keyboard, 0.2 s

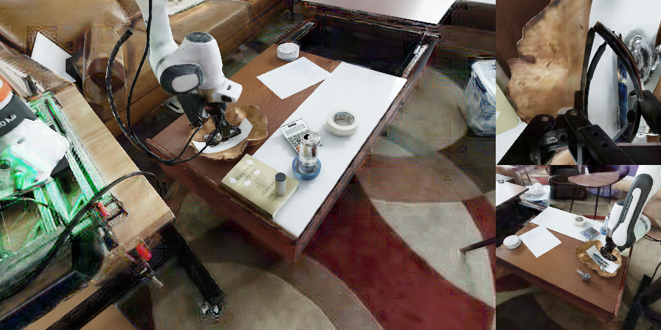R -160 644 659, -2 100 -1, -44 0 90, 55. Camera 725, -8 78 62, 99 11 0

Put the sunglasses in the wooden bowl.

> d1 f12 s1 x40
